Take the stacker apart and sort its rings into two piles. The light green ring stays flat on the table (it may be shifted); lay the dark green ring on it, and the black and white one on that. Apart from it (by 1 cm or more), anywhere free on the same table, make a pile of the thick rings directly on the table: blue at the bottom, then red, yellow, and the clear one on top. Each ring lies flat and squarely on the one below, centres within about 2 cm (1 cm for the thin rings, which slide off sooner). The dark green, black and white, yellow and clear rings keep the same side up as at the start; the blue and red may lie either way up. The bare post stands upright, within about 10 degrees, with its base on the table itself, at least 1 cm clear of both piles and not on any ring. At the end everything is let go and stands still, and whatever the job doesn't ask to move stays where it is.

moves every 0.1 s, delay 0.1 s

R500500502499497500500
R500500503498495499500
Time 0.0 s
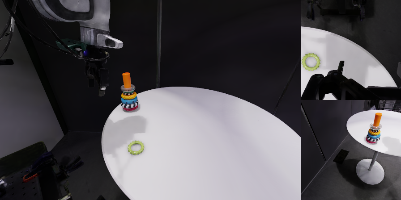C529 R448555360483598492432494573089e388442281

R499499508496489498500
R500498512493483497500
R500497516491478496500
R501496519490476496500
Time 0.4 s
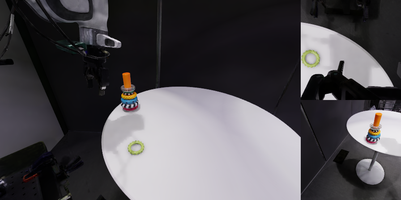C529 R448556361486598487425498566089e389442282

R502496520489475496500
R503496520489474496500
R503495520489474496500
R503495520489474496500
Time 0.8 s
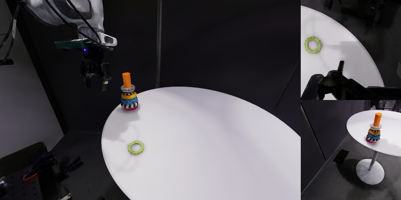C529 R447555366496597475411508545089e391442287

R503494520489474496500
R503494520488475496500
R503494520488475496500
R503494521488475496500
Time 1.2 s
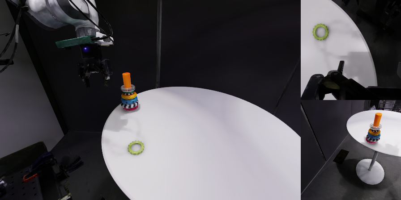C529 R446555370509594467403516520089e393444293

R503495521489475496500
R503494521489475496500
R503494521489475496500
R503493521488474495500
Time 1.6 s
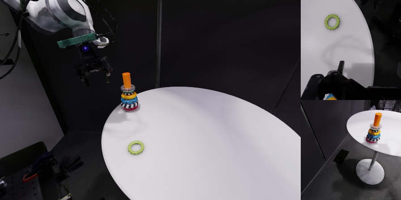C529 R446555376522590461403522494089e394445298

R503493521488474495500
R502493521488475495500
R502493521489475495500
R502493521489475495500
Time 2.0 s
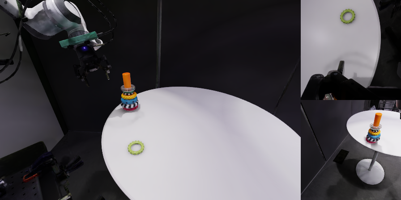C529 R445554381537584460409525466089e394446301

R502493521488475495500
R502493521488475495500
R502493521488476495500
R502493522489476495500
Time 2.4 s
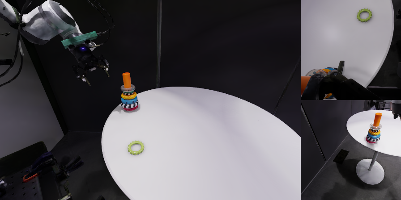C529 R445554386552578464422525442089e394447304

R501493522489476495500
R501493522489475495500
R500493522489475495500
R500494522489475495500
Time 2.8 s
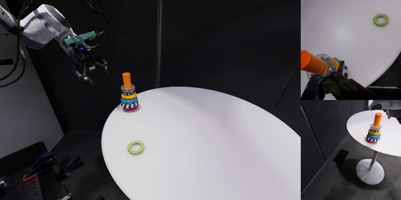C529 R445552392564571470440521423089e393448306

R500496521490474495500
R500497520490474495500
R499497519490474495500
R498497519490474496500
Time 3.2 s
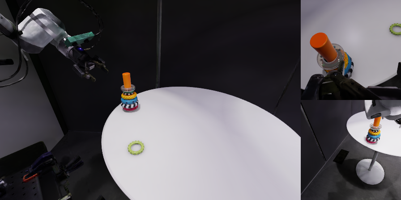C529 R445552398573565480462514409089e392448307

R498496514493481497500
R499495512494483497500
R499494510495484497500
R499493510495484497500
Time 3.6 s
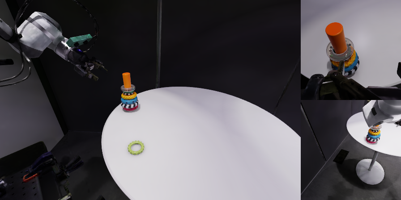C529 R445552402578561490481508402089e392448307

R498493506496488497500
R498492506496488497500
R498492507496487497500
R498492506496488498500
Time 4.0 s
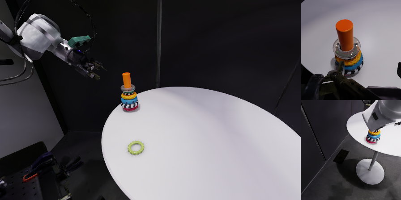C529 R444552405581559496493503400089e392448307

R498492504497490498500
R499491503498491498500
R499492502499493498500
R500492500499495499500
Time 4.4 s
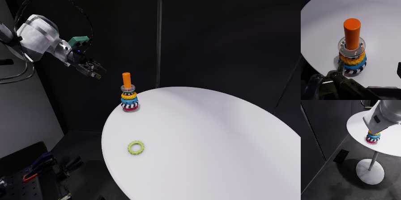C529 R444552407581558501502500400089e392448306

R500493499500497499500
R500493499
R500493499
R500494499
